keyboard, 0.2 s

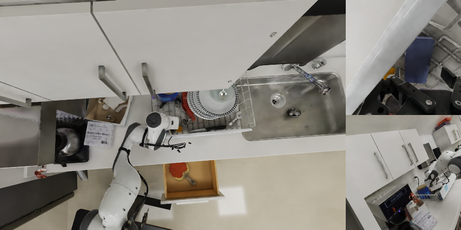R -19 1129 129, 17 98 5, -65 7 76, 84. Camera 1167, 1 99 16, 100 -1 0

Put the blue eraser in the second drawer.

> f8
